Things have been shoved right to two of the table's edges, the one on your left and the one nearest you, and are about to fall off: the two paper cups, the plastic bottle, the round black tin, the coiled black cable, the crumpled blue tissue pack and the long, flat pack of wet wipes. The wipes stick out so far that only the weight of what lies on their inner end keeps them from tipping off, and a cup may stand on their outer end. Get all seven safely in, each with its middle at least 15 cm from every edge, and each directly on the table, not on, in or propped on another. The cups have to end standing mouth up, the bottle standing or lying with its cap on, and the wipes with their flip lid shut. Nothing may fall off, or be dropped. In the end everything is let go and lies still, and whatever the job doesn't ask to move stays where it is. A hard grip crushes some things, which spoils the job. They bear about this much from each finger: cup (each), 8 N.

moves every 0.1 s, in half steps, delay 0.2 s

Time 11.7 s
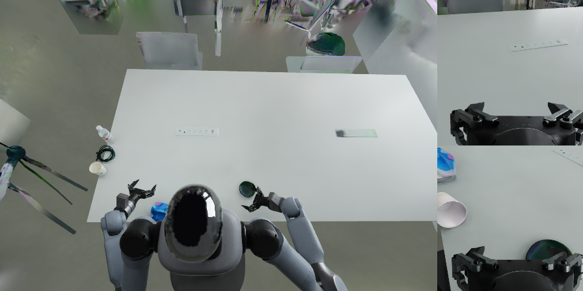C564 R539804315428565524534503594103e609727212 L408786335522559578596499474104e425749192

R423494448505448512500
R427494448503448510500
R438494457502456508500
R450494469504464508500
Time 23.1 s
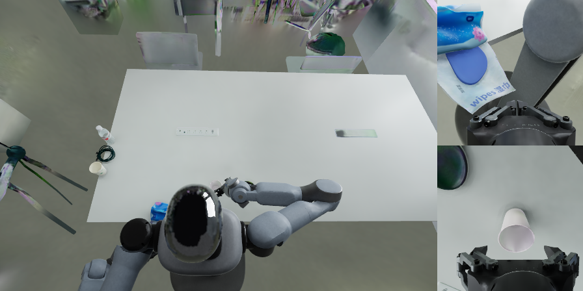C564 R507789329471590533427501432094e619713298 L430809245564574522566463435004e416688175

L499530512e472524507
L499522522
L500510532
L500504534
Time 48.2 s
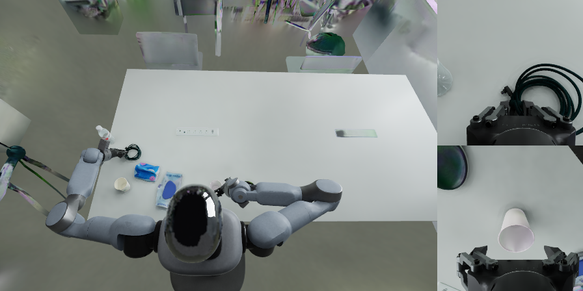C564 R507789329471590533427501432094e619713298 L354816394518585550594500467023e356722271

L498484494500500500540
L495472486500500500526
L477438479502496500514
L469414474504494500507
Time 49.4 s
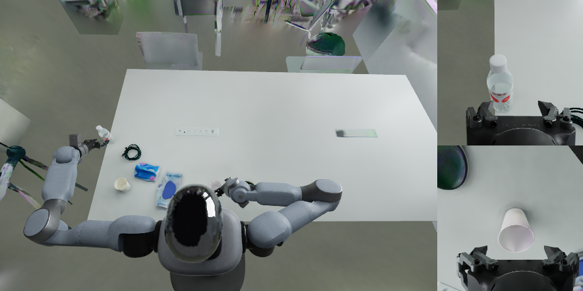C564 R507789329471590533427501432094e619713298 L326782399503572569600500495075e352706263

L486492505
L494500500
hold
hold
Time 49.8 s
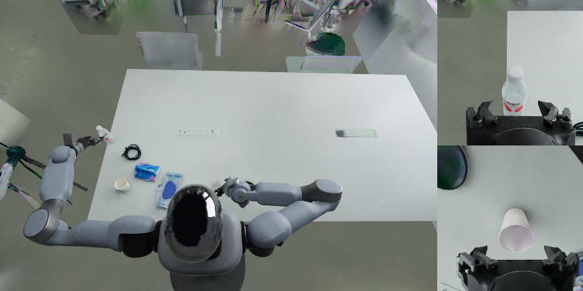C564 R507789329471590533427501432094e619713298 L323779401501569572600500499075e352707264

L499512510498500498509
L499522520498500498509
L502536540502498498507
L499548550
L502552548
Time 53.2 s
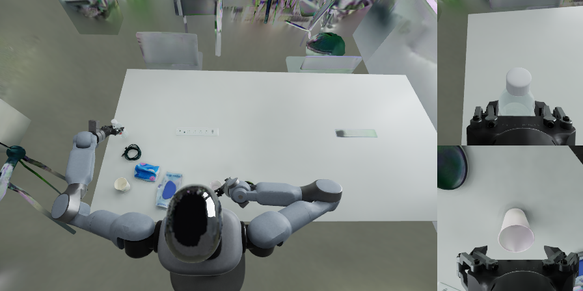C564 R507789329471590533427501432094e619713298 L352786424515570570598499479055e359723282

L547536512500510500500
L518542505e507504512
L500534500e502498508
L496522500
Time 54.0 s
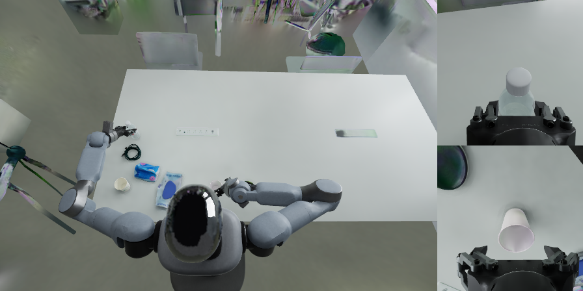C564 R507789329471590533427501432094e619713298 L365795427522570568595500469055e361725287

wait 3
L500500500500500500535
L500500500500500500535
L495488490500500500526
L493478478500500500509
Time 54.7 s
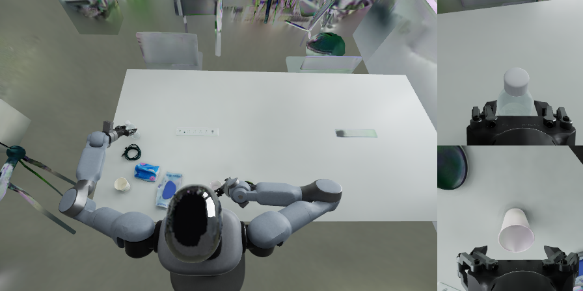C564 R507789329471590533427501432094e619713298 L365795427522570568595500469081e361725286

L484454453
L481436435
L483434435
L491444442
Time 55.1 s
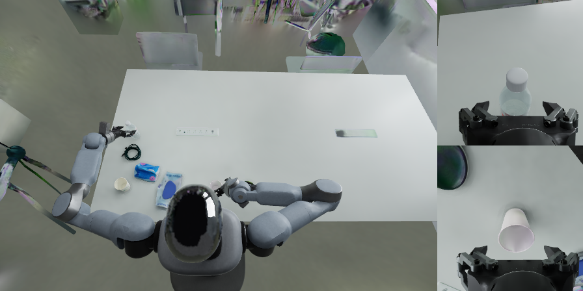C564 R507789329471590533427501432094e619713298 L362786419522569569595499470089e357719279

L498466458
L497478474
L503492488
L500498494e498484496
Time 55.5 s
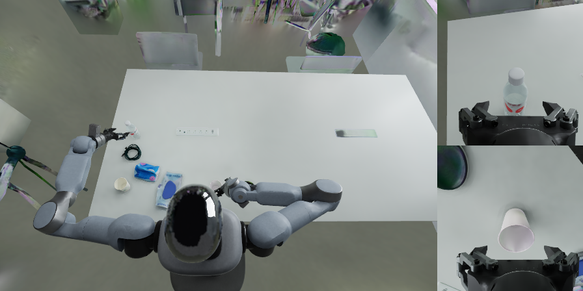C564 R507789329471590533427501432094e619713298 L360778411522569568595500469089e353711270

Le498488500
hold
hold
hold
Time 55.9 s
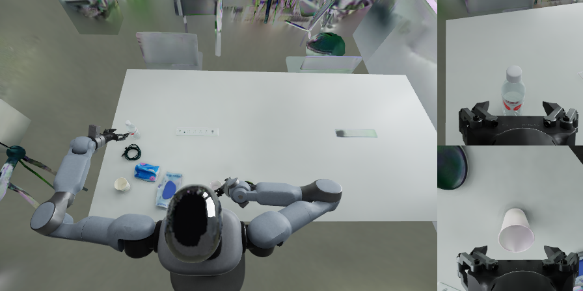C564 R507789329471590533427501432094e619713298 L360778411523570568595499469089e353709270

hold
hold
hold
hold
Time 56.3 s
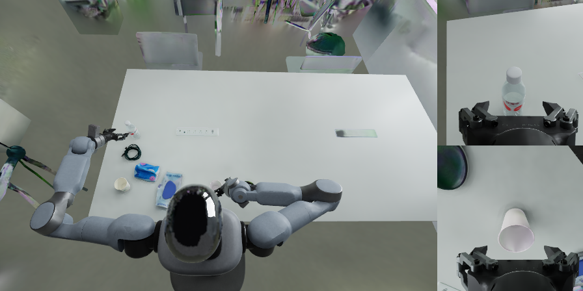C564 R507789329471590533427501432094e619713298 L360777410522569568595500469089e353709270

hold
hold
hold
hold
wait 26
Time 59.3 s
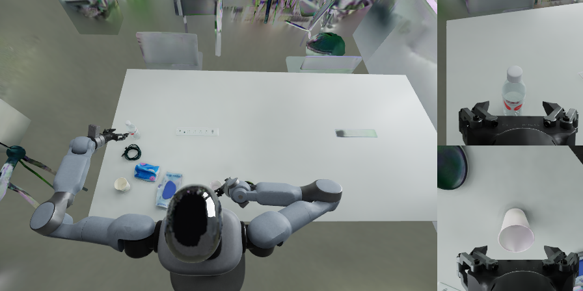C564 R507789329471590533427501432094e619713298 L360777410522570568595500469089e353709270

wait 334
L505498516500500500460
L510498534500500500460
L517498551500500498463
L515498557500498500482
L513500555502498500493
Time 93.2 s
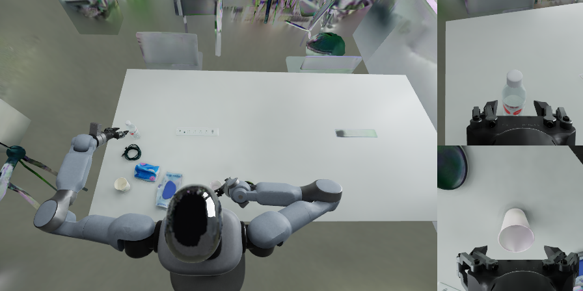C564 R507789329471590533427501432094e619713298 L362778416522570568595500469051e354713275

L511504550
L504506534
L503502522
L500502508e501490512
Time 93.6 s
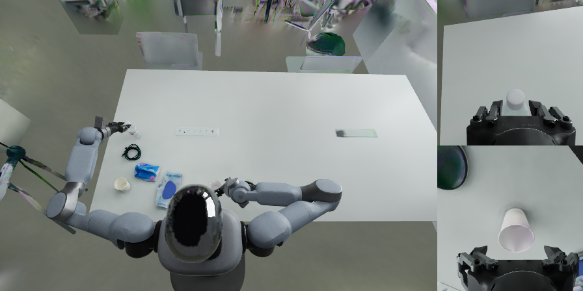C564 R507789329471590533427501432094e619713298 L365778425522569569595500469044e357717283

L502502504e498488506
hold
L496498502
hold
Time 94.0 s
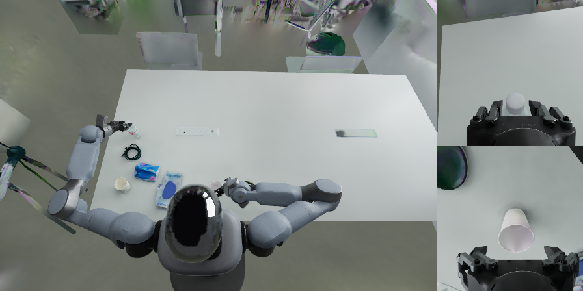C564 R507789329471590533427501432094e619713298 L365778427522569568595500469044e358717285

hold
hold
hold
hold
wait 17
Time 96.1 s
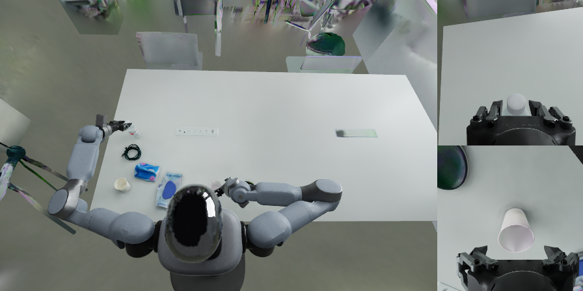C564 R507789329471590533427501432094e619713298 L365778427522569569595500470044e358717285

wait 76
L496500500
L494500502
L494500502
L496500502
L498500502
L498500502e498484506
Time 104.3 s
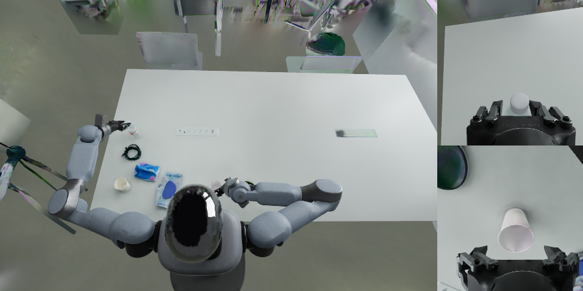C564 R507789329471590533427501432094e619713298 L363778427522569569595500470044e358716285

Le498484504
L496500498
L496498500
hold
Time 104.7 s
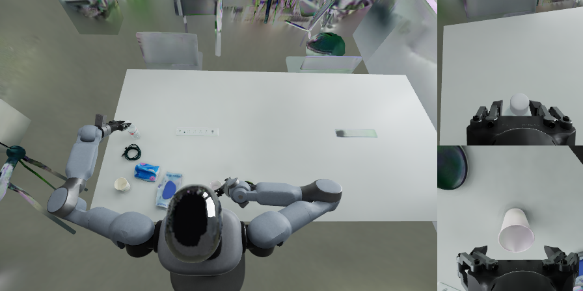C564 R507789329471590533427501432094e619713298 L363778427522569568595500469044e358715286

hold
hold
hold
hold
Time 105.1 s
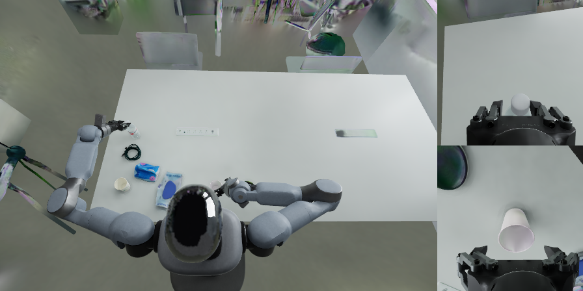C564 R507789329471590533427501432094e619713298 L363778427522569568595500470044e358715286

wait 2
L500498500
L502498500
hold
L502500498
Le498486502
L502502498e496484502
L502498500
L504498500
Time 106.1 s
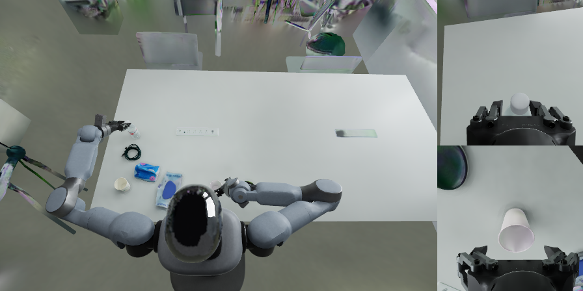C564 R507789329471590533427501432094e619713298 L363778427522569568595500470044e357714285

L502502498
L502504498
hold
L502502498
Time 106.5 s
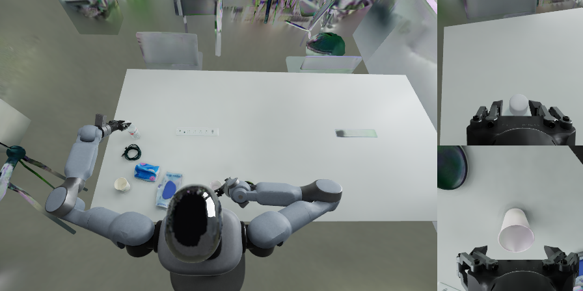C564 R507789329471590533427501432094e619713298 L364778427522569569595500470044e357713285

L502498500e496482502
L504498500e496482502
L504500498
L504500500
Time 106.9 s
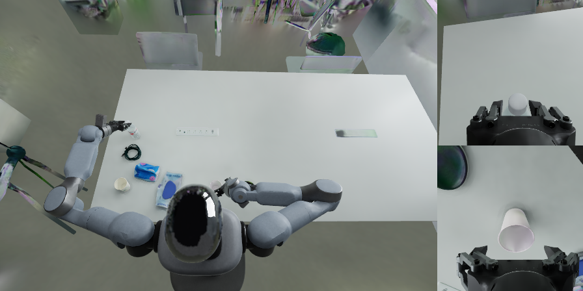C564 R507789329471590533427501432094e619713298 L364778427522570568595500470044e357711285

hold
hold
hold
L497496488500500500540
L493488476500500500540
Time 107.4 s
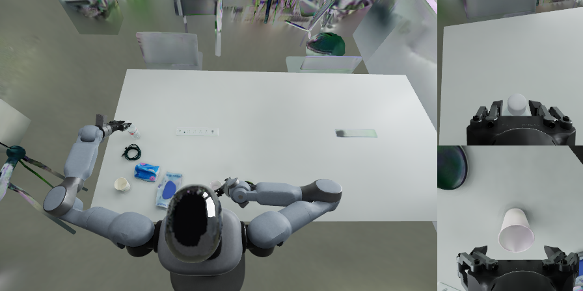C564 R507789329471590533427501432094e619713298 L364778427522570568595500470044e356710284

L486478457500500500540
L487472441500500498522
L485470439500500500510
L489474442
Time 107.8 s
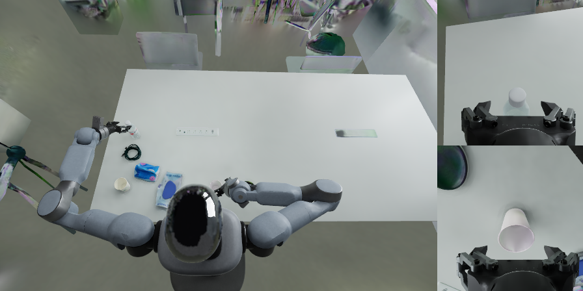C564 R507789329471590533427501432094e619713298 L361774419522569569595500470091e354707278

L498482460
L499490474
L503496490
L502500496
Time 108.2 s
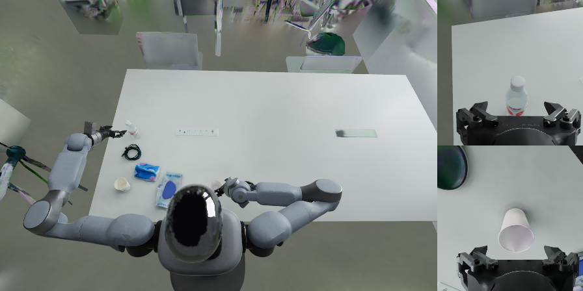C564 R507789329471590533427501432094e619713298 L359769410521569569595500470094e352702269

L504502498
hold
hold
hold
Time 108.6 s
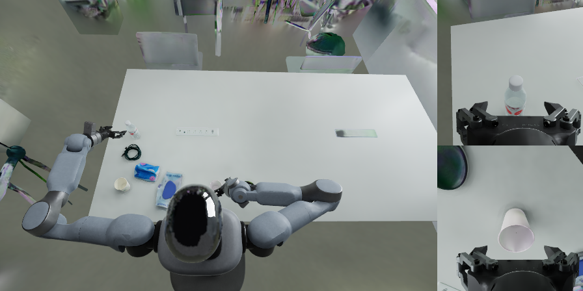C564 R507789329471590533427501432094e619713298 L359769410522569569595500470094e352701269

hold
hold
hold
hold
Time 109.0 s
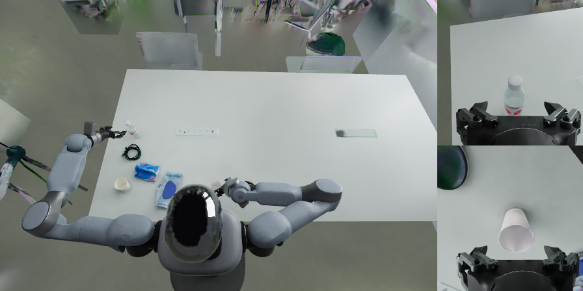C564 R507789329471590533427501432094e619713298 L359769410522569569595500470094e352701269

hold
hold
hold
hold
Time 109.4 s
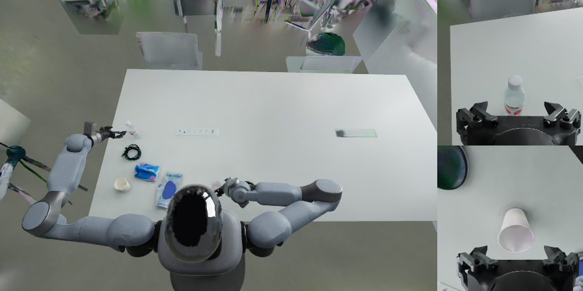C564 R507789329471590533427501432094e619713298 L359769410522569569595500470094e352701268

hold
hold
hold
hold
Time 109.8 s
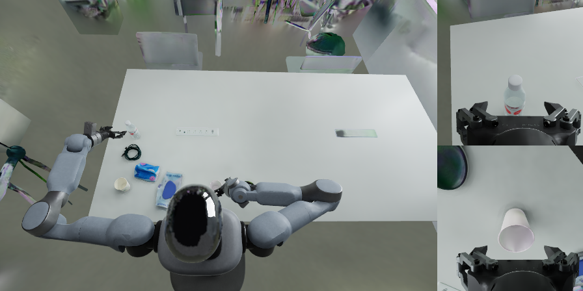C564 R507789329471590533427501432094e619713298 L359769410522569569595500470094e352701268

done
